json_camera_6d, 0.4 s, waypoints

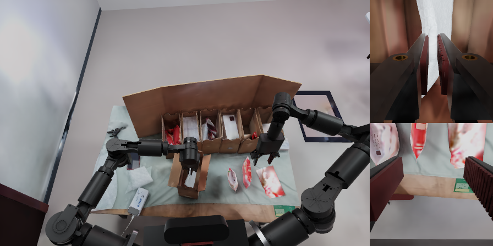R 380 195 1095, 7 63 77, 100 -9 -2, 63. L 29 277 1246, 2 55 84, 98 15 -12, 8. Camera 1300, -3 -55 -84
{"right": {"position": [0.380, 0.195, 1.095], "rotation": [-0.056, -0.771, 0.634, 0.996, -0.089, -0.021], "gripper": 0.063}, "left": {"position": [0.029, 0.277, 1.246], "rotation": [0.190, -0.822, 0.537, 0.982, 0.149, -0.120], "gripper": 0.008}}

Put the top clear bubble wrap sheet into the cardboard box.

{"right": {"position": [0.380, 0.195, 1.095], "rotation": [-0.055, -0.771, 0.634, 0.996, -0.088, -0.021], "gripper": 0.064}, "left": {"position": [0.030, 0.275, 1.244], "rotation": [0.198, -0.821, 0.536, 0.980, 0.156, -0.124], "gripper": 0.048}}
